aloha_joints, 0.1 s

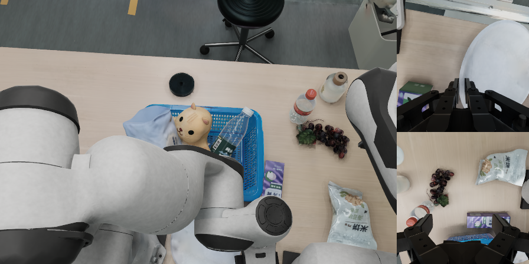R joints -1 -41 -1 -154 0 112 44, 326 -256 313, 0 1 -100, -100 0 0, 85. L joints -86 -16 12 -172 8 153 39, 69 -33 91, -1 7 -100, -25 97 7, 9. Camera -51 58 1055, 38 6 -92, 17 -99 0
[-1.501, -0.280, 0.208, -3.010, 0.133, 2.663, 0.677, 0.10, -0.013, -0.722, -0.009, -2.684, 0.003, 1.959, 0.768, 1.00]

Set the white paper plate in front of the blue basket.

[-1.509, -0.164, 0.231, -2.999, 0.106, 2.784, 0.693, 0.00, -0.013, -0.722, -0.009, -2.684, 0.003, 1.959, 0.768, 1.00]
